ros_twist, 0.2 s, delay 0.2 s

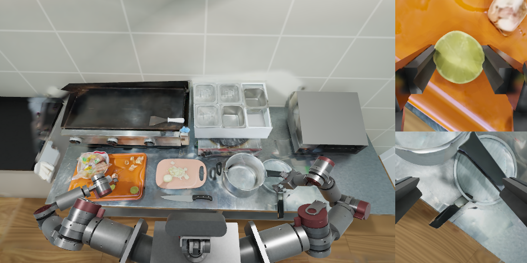R 325 -455 262, 34 3 -94, 64 -74 21, 82. L 343 568 31, 19 19 -96, 68 -74 -1, 48. Camera -109 -4 1399, 55 1 -83, 3 -100 1

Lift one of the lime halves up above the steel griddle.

right_twist: {linear: {x: 0.000, y: 0.000, z: 0.000}, angular: {x: 0.00, y: 0.00, z: 0.00}}
right_gripper: {position: 0.082}
left_twist: {linear: {x: -0.013, y: -0.011, z: 0.064}, angular: {x: 0.01, y: 0.01, z: -0.01}}
left_gripper: {position: 0.042}
